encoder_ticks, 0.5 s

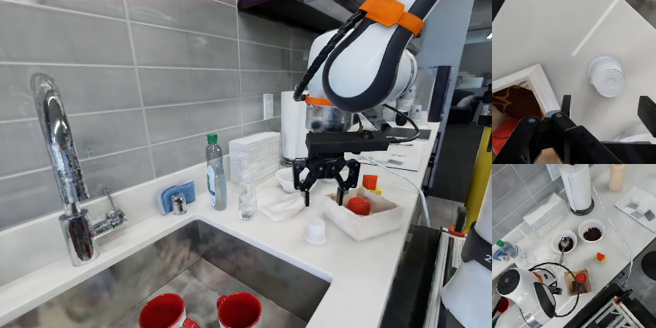R joints -5 -23 2 -173 0 150 46, 301 -16 92, -1 0 -100, 76 65 -1, 66. Camera 97 456 353, 65 -70 -31, -74 -67 -4
1994,1787,2072,78,2048,3754,2568,66

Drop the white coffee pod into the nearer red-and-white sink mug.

2011,1854,2088,82,2068,3824,2600,66
